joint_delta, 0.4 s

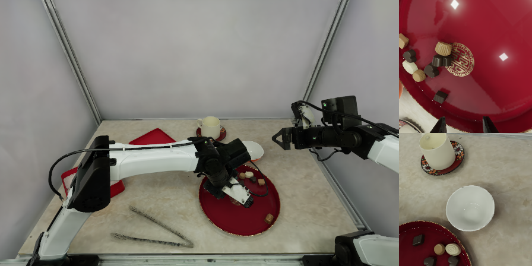R joints 11 63 54 -30 -14 2, 323 -294 237, 69 37 -62, 34 -92 -17, 90. L joints -69 130 115 -54 -8 67, 215 -87 102, 25 -29 -92, -67 64 -38, 32. Camera -166 0 666, 77 0 -64, 0 -100 -1

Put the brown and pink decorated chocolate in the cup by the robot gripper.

L480650676509505670499
